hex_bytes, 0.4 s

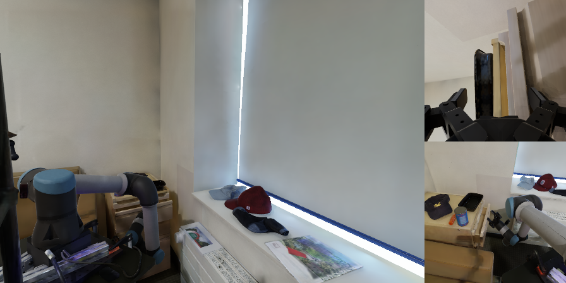R -417 606 1360, 9 -30 95, -20 93 31, 85. Camera 554, 0 12 99, 100 -2 0

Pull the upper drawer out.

86F7B976E800800800000
